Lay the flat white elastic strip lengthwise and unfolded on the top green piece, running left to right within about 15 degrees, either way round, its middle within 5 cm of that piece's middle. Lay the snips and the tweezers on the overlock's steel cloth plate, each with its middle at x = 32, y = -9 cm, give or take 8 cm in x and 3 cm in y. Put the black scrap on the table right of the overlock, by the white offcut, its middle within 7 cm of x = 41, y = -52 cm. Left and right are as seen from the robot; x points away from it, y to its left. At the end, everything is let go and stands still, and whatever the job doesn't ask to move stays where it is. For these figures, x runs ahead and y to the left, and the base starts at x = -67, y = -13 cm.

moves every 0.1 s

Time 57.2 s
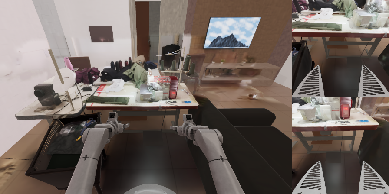C530 R554659414499564577600502500119e548601266 L446656416502561579600496500119e434601267 E500530

R505496495500496500460 L493496499499500500460 E502500
R511490490500492500460 L486491498498501500460
R521485483499487499460 L477483497497501500460
R526482478499483498479 L471479496496501501462
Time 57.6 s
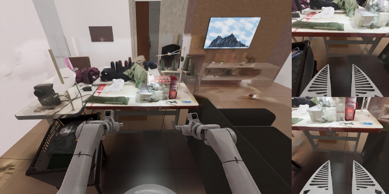C531 R560660407489564576599503512066e561607260 L445658410502564577600496500066e435605263 E500530

R531479476499481498489 L466475496495501501471
R530480476499481498500 L464473496495502501494
R531480477499481497500 L462471496495502501500
R529479477499481497500 L461471495495501501500
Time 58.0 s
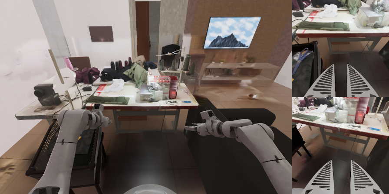C531 R571649396467565569591502542054e589603257 L429647407504570571600497498035e422599268 E500530

R530480477499481498500 L461471496495501501500
R529480477499481498500 L462472496495502501500
R530480477499481498500 L449472493493500504500e424435506
R530480477499481498500 L442468491492500504500e431428507
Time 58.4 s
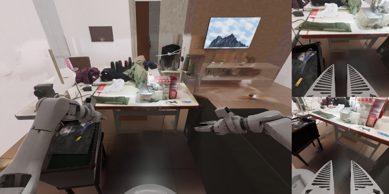C531 R581641385450566556575502566054e607592257 L421639405508574567600495494035e404585271 E500530

R531478478500481498500 L435463491492500504500e439424506
R530475480500481498500 L431460493493499505500e451425505
R530474481500482499500e528464517 L437463498496498505500
R528474482500482499500e528459518 L455471498497500503500
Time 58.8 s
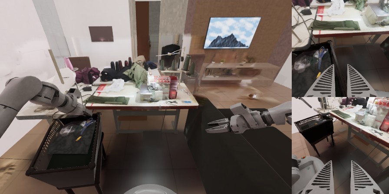C531 R590634376438567541557502582054e617582262 L402629402505580560600498494035e388562273 E500530

R529477487501487498500 L470478497497501501500
R525477494502491498500 L477482498498500501500
R515486498501495498500 L488489499e494478500
R513487505502499498500 L496495500e496487500
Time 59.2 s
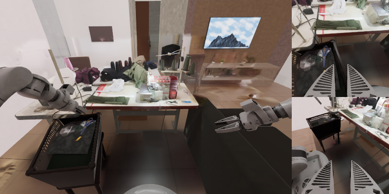C531 R598627371434568531544501590054e625568266 L394623400505582557600498493035e384551274 E500530

R503495503 L494496502
L498498502
L499499501
L499499501
hold
B505500500
B510500500
B515500501
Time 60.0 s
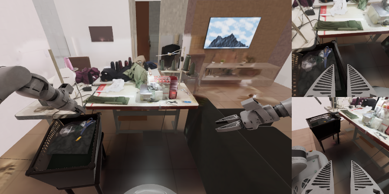C531 R599627371434568531543501590054e625568267 L393622401505582557600499494035e384550274 E500530

B519500501
B521499500
B522499500
B522499500
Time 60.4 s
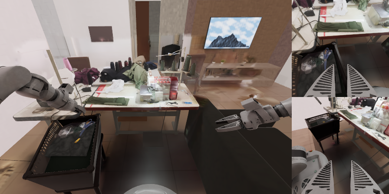C530 R598621372434568532544501590054e624562267 L392617402505582557600499493035e382544275 E500530

B522499500
B522499500
B522499500
B522499500
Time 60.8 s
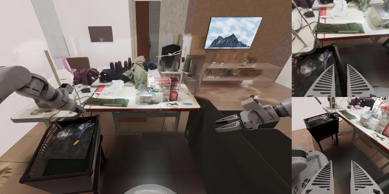C530 R601620375434568532544501590054e627561271 L396616405505582557600499493035e386543279 E500530

B522498500
B522498500
B522498500
B522498500
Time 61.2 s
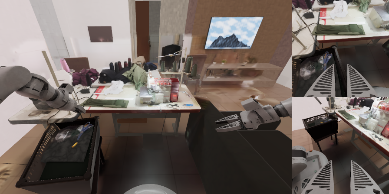C531 R599625374433568531543501590054e626566269 L393621401504582557600499494035e385549274 E500530

B522498500
B522498501
B522498501
B522499500
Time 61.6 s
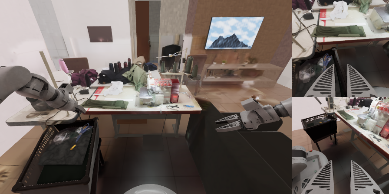C530 R597617377434568531543501590054e624558273 L391612406505582557600499494035e382540279 E500530

B522499500
B522499500
B522498500
B522498500
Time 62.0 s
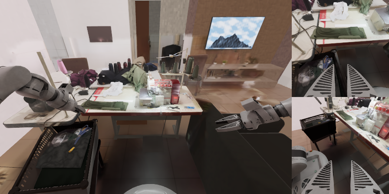C531 R601624369434568532544501590054e627565265 L395619399505582557600499493035e386547272 E500530

B522498500
B522498500
B522498500
B522498500
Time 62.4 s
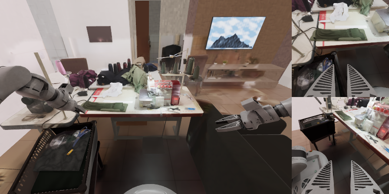C530 R600623368434568532544501590054e626564263 L395619399505582557600499493035e384547272 E500530

B523499500
B523499501
B523499501
B522498500
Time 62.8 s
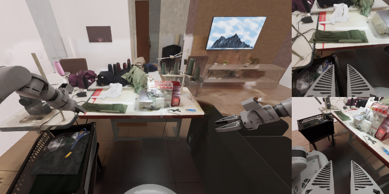C530 R601624375434568531543501590054e628565270 L395619403504582557600499494035e387547276 E500530

B522498500
B522498500
B522498500
B522498501
